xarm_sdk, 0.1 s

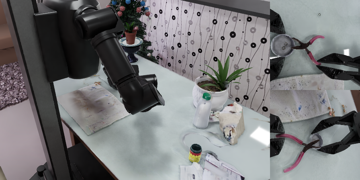R 253 17 22, 7 75 -65, 96 -23 -16, 9. L 294 126 12, 5 -70 -71, -100 -8 0, 48. Camera -358 -986 803, 48 70 -53, 82 -57 0
right.set_servo_cartesian([253.0, 17.3, 21.8, -166.2, -47.7, 66.2])
right.set_gripper_position(82)
left.set_servo_cartesian([294.3, 126.0, 11.5, -180.0, -44.7, -85.6])
left.set_gripper_position(441)

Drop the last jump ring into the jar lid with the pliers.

right.set_servo_cartesian([252.2, 6.7, 25.3, -166.0, -47.8, 66.0])
right.set_gripper_position(0)
left.set_servo_cartesian([294.2, 126.2, 11.3, -180.0, -44.7, -85.6])
left.set_gripper_position(367)
